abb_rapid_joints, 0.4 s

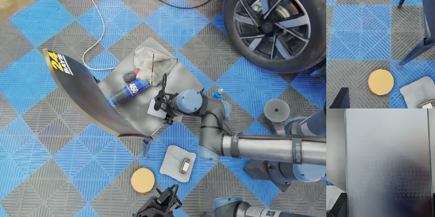R joints -52 -104 -107 -45 82 7, 579 -2 474, 27 3 -96, 47 -88 10, 80. L joints -44 -53 -110 -84 71 40, 370 299 756, 49 3 -87, 3 -100 -2, 88. Camera 400 207 1383, 22 -21 -95, -70 -72 0
T_ROB_R: MoveAbsJ [-52.4,-104.3,-106.7,-45.3,82.2,7.0], vmax, fine, tool0;
T_ROB_R: g_MoveTo 80.4;
T_ROB_L: MoveAbsJ [-44.1,-53.1,-110.2,-84.1,71.1,39.7], vmax, fine, tool0;
T_ROB_L: g_MoveTo 87.6;

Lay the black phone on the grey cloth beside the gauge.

T_ROB_R: MoveAbsJ [-42.7,-92.3,-130.0,-23.0,82.4,-16.2], vmax, fine, tool0;
T_ROB_R: g_MoveTo 40.3;
